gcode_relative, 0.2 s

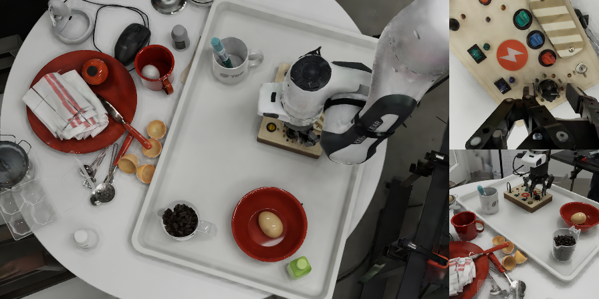R 493 -99 53, -1 0 -100, -85 52 1, 42. Camera 485 363 1427, 10 -26 -96, -94 -35 0

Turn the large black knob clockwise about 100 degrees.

G91 G1 X0.1 Y0.3 Z-0.2 A0.0 B0.0 C0.0 S42.6
